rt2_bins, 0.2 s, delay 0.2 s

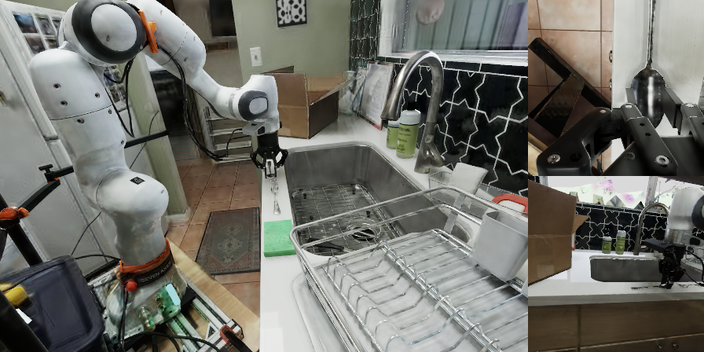R 483 3 268, -2 2 -100, 72 -69 -3, 31. Camera -113 -626 683, 60 67 -44, 70 -70 -11

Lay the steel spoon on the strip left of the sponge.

0 128 128 128 128 127 128 255
